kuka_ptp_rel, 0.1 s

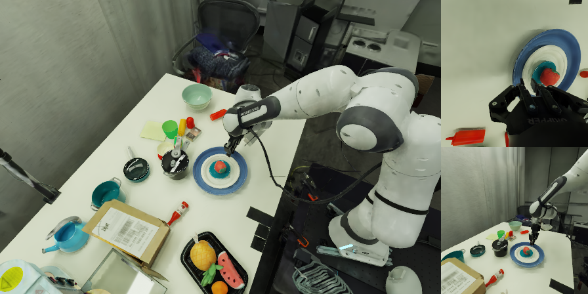R joints -6 22 -9 -121 30 140 -28, 563 -108 57, 6 26 -96, 16 95 27, 25. Camera 349 433 955, 25 -51 -83, -90 -44 0

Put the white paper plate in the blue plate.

PTP_REL {A1 -0.13, A2 -2.13, A3 -0.73, A4 0.50, A5 -1.35, A6 -2.57, A7 0.71}
GRIP(65.2)
